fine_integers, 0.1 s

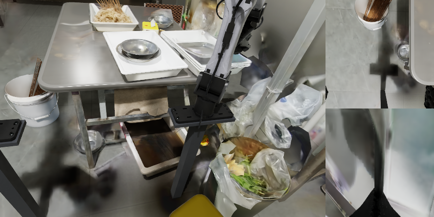R 287 -498 89, 51 6 -86, -85 -11 -52, 2. L 279 357 313, 46 0 -89, 0 -100 0, 94. Camera -414 -17 427, 72 -27 -64, -25 -96 12
28719,-49840,8919,-20191,17821,-5020,226,27874,35678,31340,30518,35,7412,9400

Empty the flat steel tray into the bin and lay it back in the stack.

29890,-49479,8887,-19908,17180,-5275,0,27862,35672,31356,30516,35,7417,9400
